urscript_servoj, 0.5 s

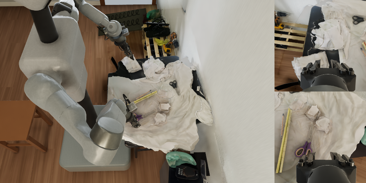R joints 47 46 -124 127 118 -2 36, 359 -151 124, 34 18 -92, 49 -87 0, 46. L joints 93 -19 -33 -128 -108 32 -55, 329 335 150, 41 2 -91, 19 -98 6, 35. Camera 347 -623 1239, 1 52 -85, 100 -1 0
servoj([0.8215, 0.8060, -2.1664, 2.2150, 2.0661, -0.0276, 0.6217]) # right
rq_move(122) # right
servoj([1.6312, -0.3349, -0.5775, -2.2344, -1.8872, 0.5604, -0.9522]) # left
rq_move(156) # left

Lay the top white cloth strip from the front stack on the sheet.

servoj([1.0351, 0.5274, -2.3905, 2.3173, 1.8295, -0.0802, 0.5469]) # right
rq_move(121) # right
servoj([1.0594, -0.5044, -0.1202, -1.9780, -2.1586, 0.6052, -1.2817]) # left
rq_move(158) # left
